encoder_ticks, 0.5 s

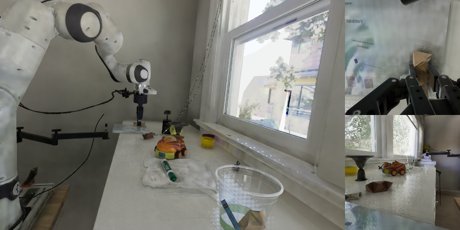R joints 22 21 27 -101 -11 119 57, 442 466 29, 1 0 -100, 6 100 0, 22. Camera 306 -588 232, 30 95 -13, 95 -29 8
2302,2282,2358,901,1925,3406,2702,22

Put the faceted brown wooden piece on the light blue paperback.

2305,2284,2355,902,1926,3401,2708,35
